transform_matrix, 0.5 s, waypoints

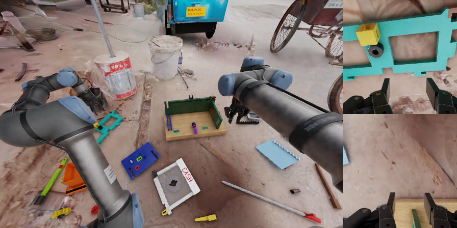R 524 -305 220, -24 -4 -97, -17 99 0, 41. L 650 575 119, -25 -35 -91, 87 -50 -5, 50. Camera 94 4 750, 66 6 -75, 6 -100 -3
right matrix: -0.957 -0.167 -0.239 0.524 -0.163 0.986 -0.037 -0.305 0.242 0.003 -0.970 0.220; gripper: 0.041
left matrix: 0.434 0.867 -0.246 0.650 0.795 -0.497 -0.347 0.575 -0.423 -0.045 -0.905 0.119; gripper: 0.050

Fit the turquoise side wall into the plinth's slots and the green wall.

right matrix: -0.957 -0.167 -0.239 0.524 -0.163 0.986 -0.038 -0.305 0.242 0.003 -0.970 0.220; gripper: 0.042
left matrix: 0.331 0.925 -0.186 0.617 0.800 -0.380 -0.464 0.670 -0.500 0.004 -0.866 0.090
